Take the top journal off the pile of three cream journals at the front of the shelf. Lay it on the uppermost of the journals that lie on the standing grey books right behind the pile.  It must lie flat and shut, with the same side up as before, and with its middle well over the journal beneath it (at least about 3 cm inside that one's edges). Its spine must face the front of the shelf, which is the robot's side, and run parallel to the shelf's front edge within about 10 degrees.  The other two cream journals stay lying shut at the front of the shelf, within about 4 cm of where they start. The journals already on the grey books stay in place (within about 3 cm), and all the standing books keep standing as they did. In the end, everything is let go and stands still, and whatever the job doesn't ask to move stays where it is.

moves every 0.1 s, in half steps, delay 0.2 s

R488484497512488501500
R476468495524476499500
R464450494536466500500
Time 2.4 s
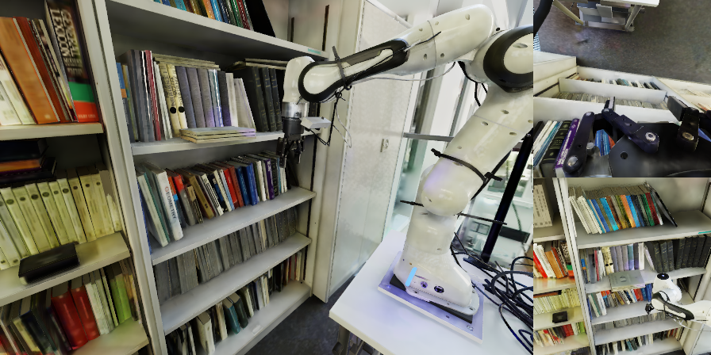C518 R522556441495600501438498421087e633475390

R456438492540460502500
R456434494542458502500
R458432496542458502500
R458434498544458502500
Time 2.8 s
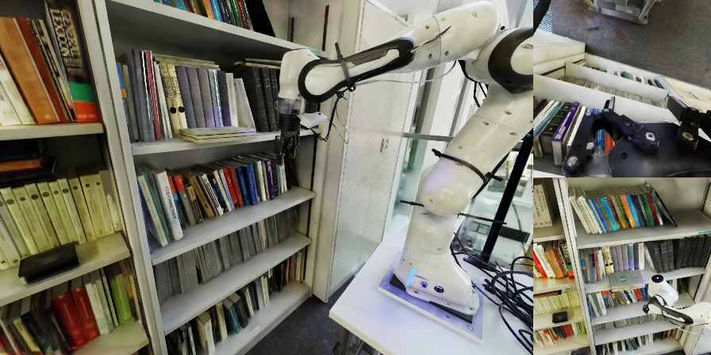C518 R516550439494598517453512413087e633475389

R458434498544458502500
R458434498542458500500
R458432498542458500500
R458432498542456500500
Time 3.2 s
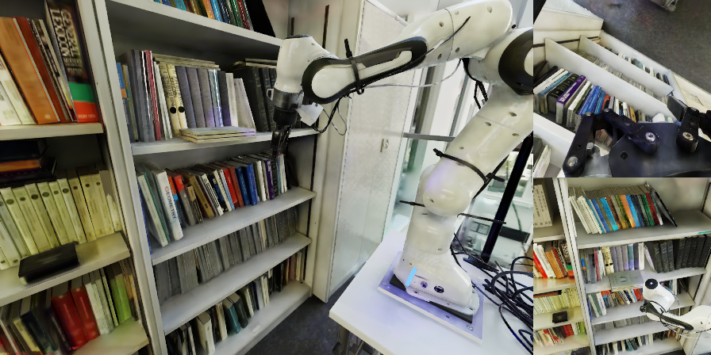C518 R510542438488593536470531410087e635476387

R456432496542456500500
R458432494544456500500
R458432494544458500500
R458432494544458500500
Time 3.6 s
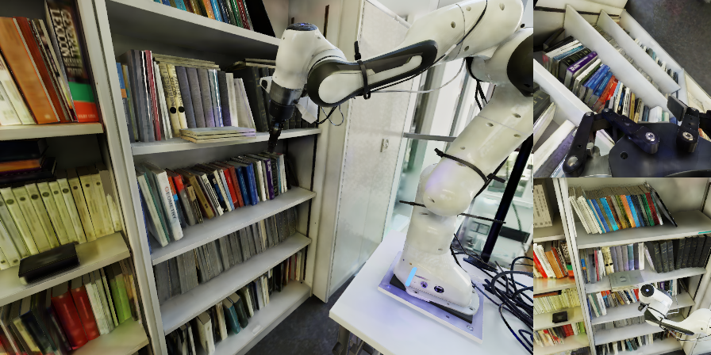C518 R504533437479584550489549414087e636476385

R460432492544458500500
R460434492542456500500
R462436492542456500500
R466438492544458500500
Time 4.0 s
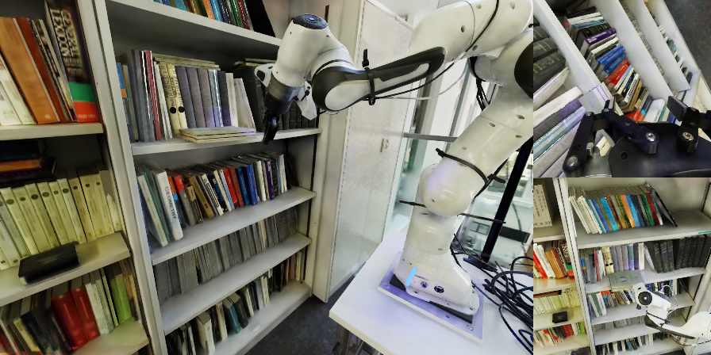C518 R496524436467572561505566425087e637476383

R468440490544458498500
R469440488544458498500
R469440488544458498500
R468440490546458500500
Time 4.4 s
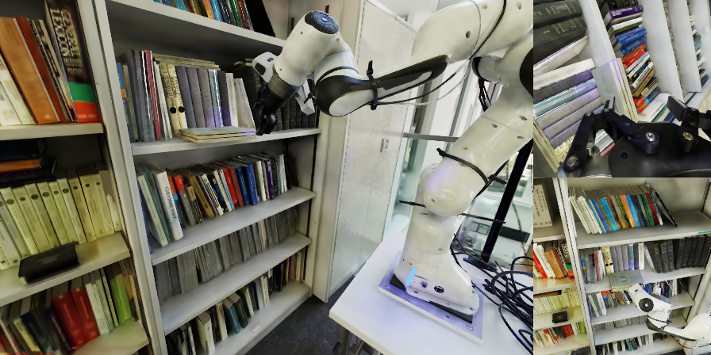C518 R490516435455560566517578440087e638477382

R468440494546460500500
R484458499532472500500
R496474504520484499500
R504484504512492499500
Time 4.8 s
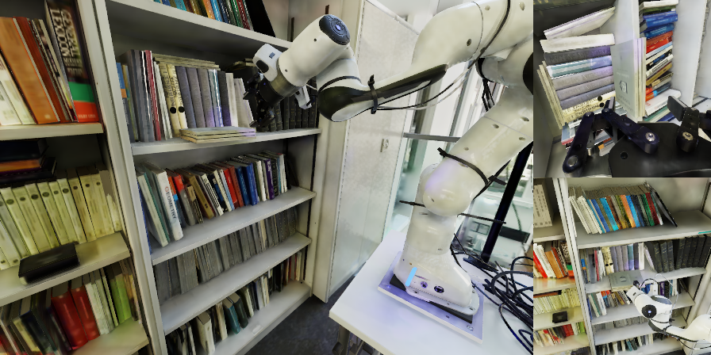C518 R484507433440545566527589463087e639477381

R506488504508494498500
R508490504508496500500
R508490504506496500500
R508492506
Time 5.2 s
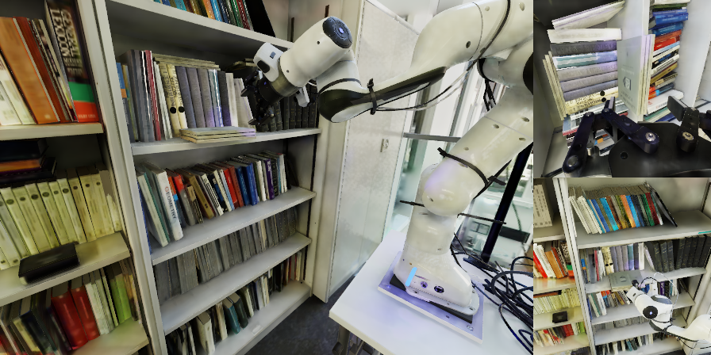C518 R483507432439544566528590466087e639477381

R508496504
R504498502
hold
hold
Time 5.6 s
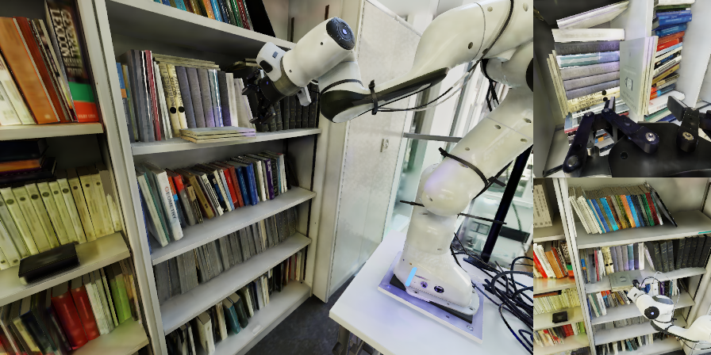C518 R484505433438542566529591469087e640478380

hold
hold
R468504502496500496460
R440510503492502494460
R412512503489502489460
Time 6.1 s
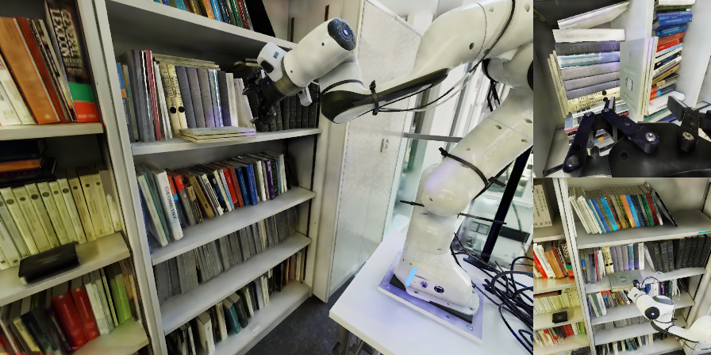C518 R484506433438542566529591469085e639477381

R390516504485504487460
R380516506483504485460
R376518503483504485460
R374518503481504485460
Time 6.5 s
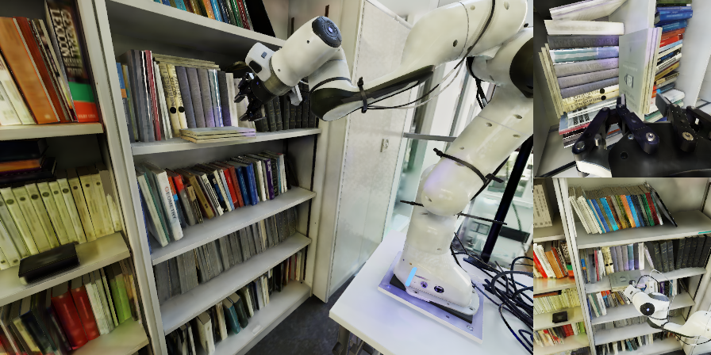C518 R475507434440546565532589466045e631476386

R374518501481506485464
R376518501481506485474
R376518501481504485484
R376518501481504485494
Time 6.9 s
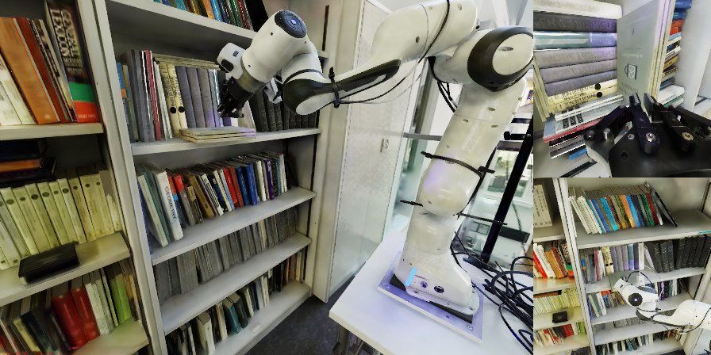C518 R462509435443553563536585461011e617475394

R376520501481504485500
R374524499479506483500
R388524498481504485500
R396530500483504487500
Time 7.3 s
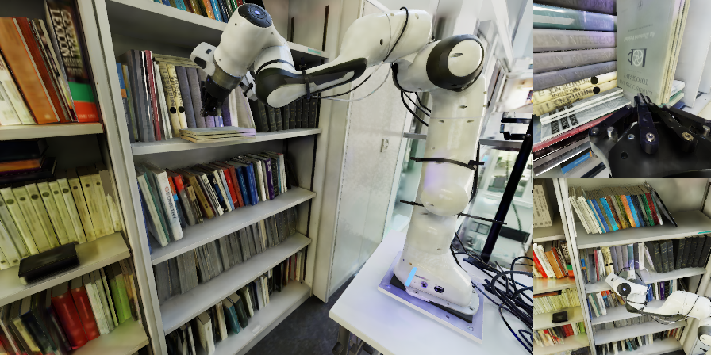C518 R445511436448561559541579455000e599480405

R404536505485504489500
R417544512489504489500
R429548514488504491500
R445544513490504491500
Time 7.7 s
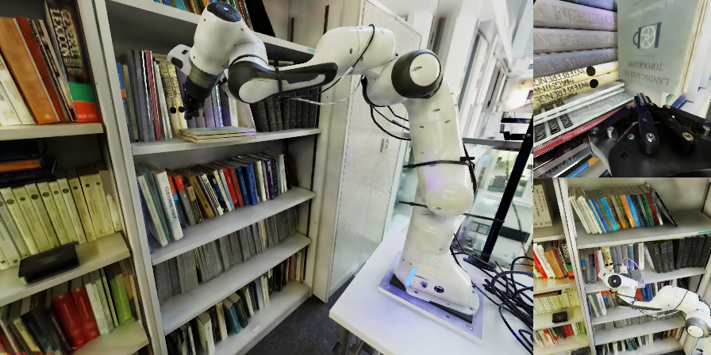C518 R434514437450566556544575450000e585487411

R459540510492504494500
R472536507494504494500
R482528501496504494500
R492524502498502494500
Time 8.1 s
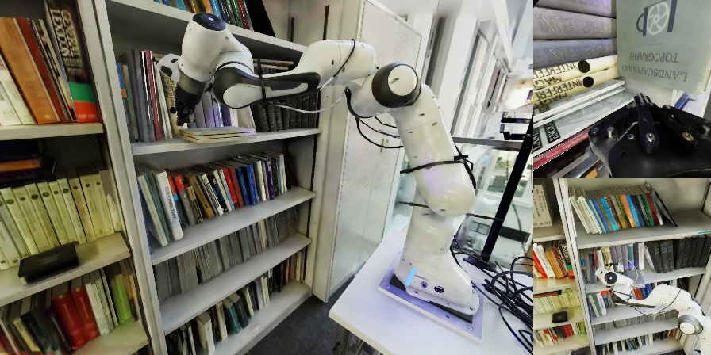C518 R426520440451569554545572448000e577494413

R500522500498502494500
R504522500498504494500
R508520502
R512520505
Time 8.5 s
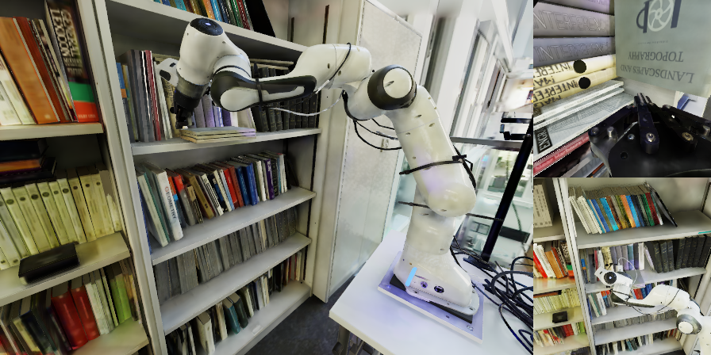C518 R426522441452569553546572448000e575495414

R518520507
R516518505
R516516501
R514514497
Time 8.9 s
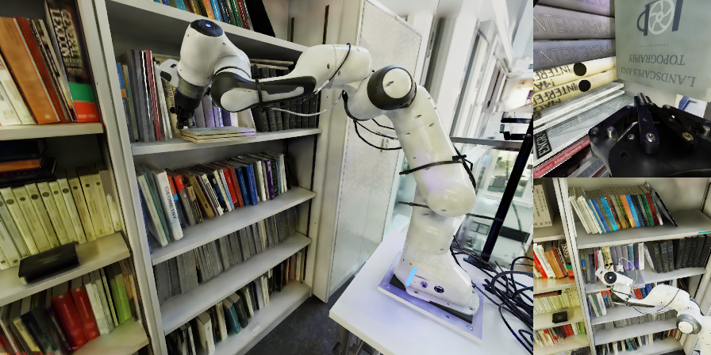C518 R426522443452570554545572447000e575495414

R512512493
R512512493
R512512493
R512512493
R510508495
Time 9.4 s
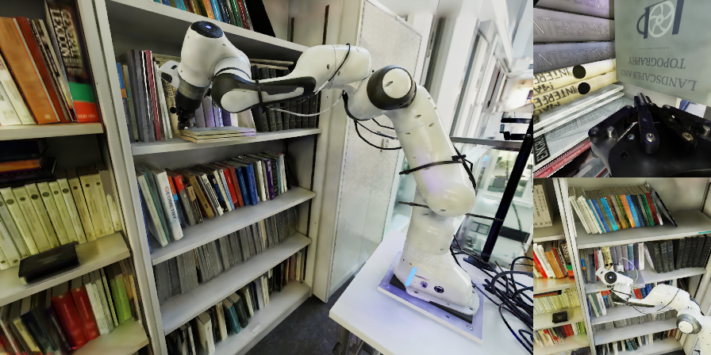C518 R426523443453570554546572447000e575495414

R510506497
R506502498
R506502500
hold
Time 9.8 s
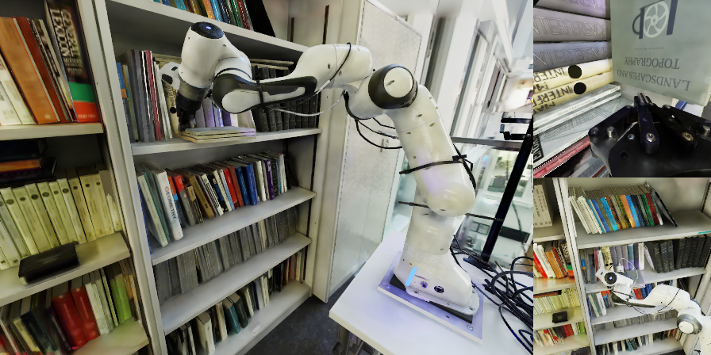C518 R427524443454571553547571447000e576495414

hold
hold
hold
hold
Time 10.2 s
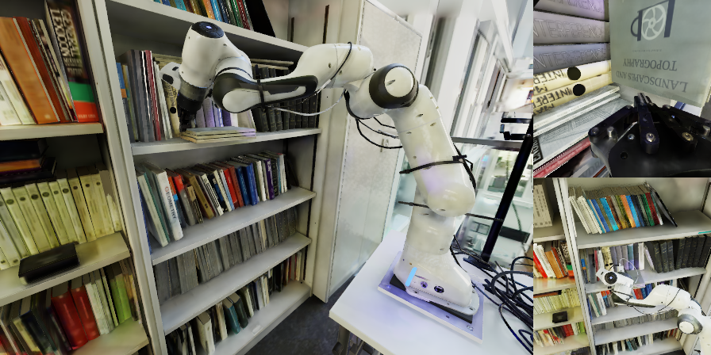C518 R428524443455571554547570446000e577494414

hold
R502498502
R506498506
R510500509
R511500511
R513500513
R513500513
R513502515
R511502515
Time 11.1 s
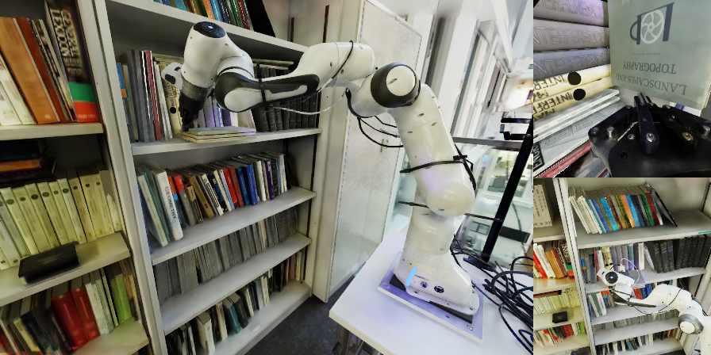C518 R430524444456572554547570446000e578493414

R511504515
R511506515
R513504515
R513504517
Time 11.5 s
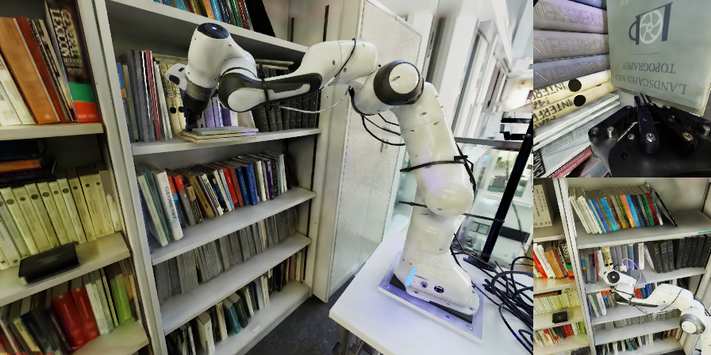C518 R432525446456572554547570445000e580491415

R515502517
R515500517
R515500517
R517498517500496504500
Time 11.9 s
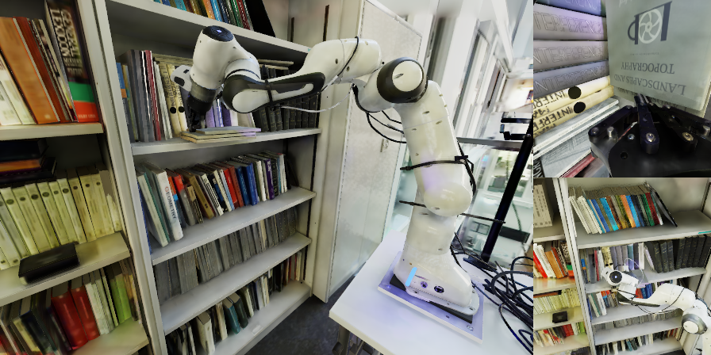C518 R435525449456572554546570445000e583490415

R517498517500496504500
R517498517502494504500
R517498517502494502500
R515498517502494502500
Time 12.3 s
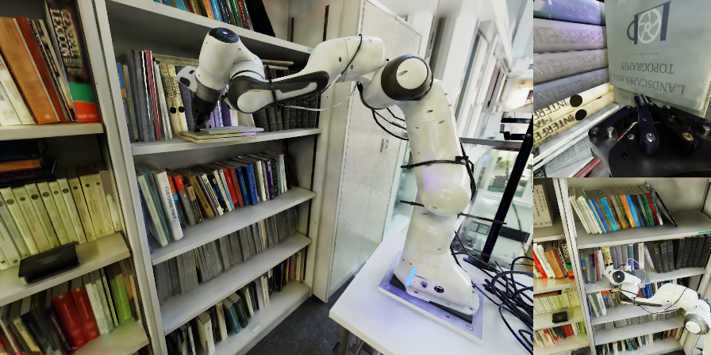C518 R437525451456572554546570445000e585488415

R509498511502494502500
R504498506502494502500
R502472492502494500500
R505446480502494500500
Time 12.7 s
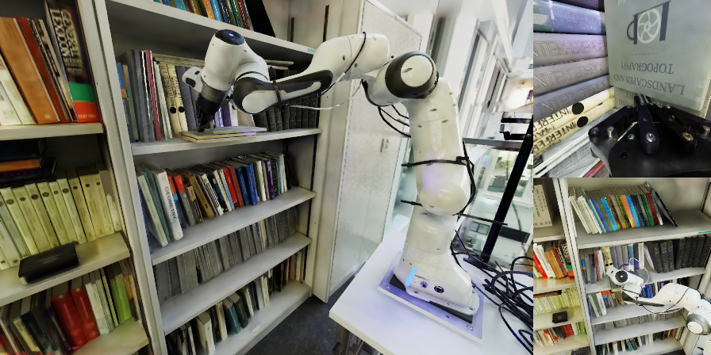C518 R440525454456571554545570444000e589486415

R531438482508494504533
R557438487512494509533
R557458491512494507531
R572474500516494509521
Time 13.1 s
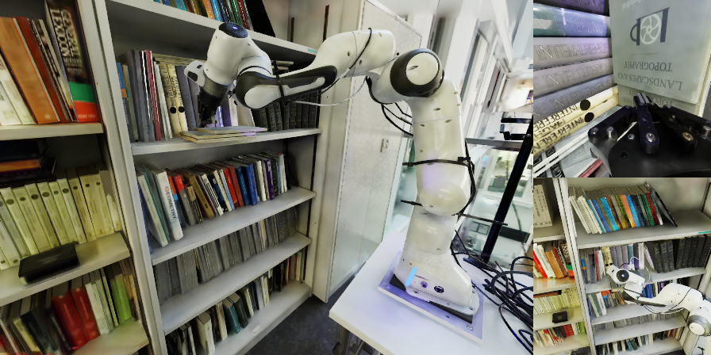C518 R442520453454570555544571445007e591484413

R580484504517494513512
R590488507517494515500
R600490507519496517500
R606488504519496519500
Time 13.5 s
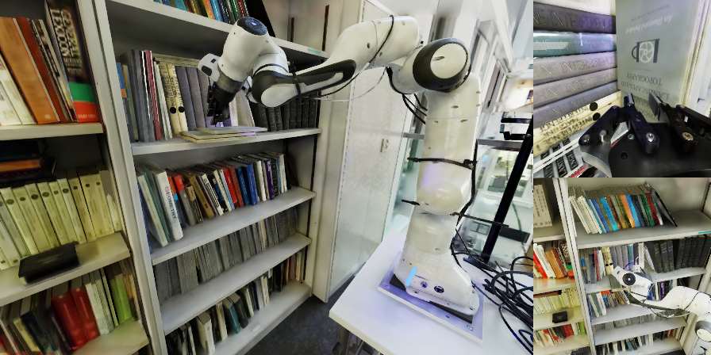C518 R454515454451564559541577451033e604478405

R608488502521496519500
R606492504523496519500
R604496505527496519500
R600502505527494519500
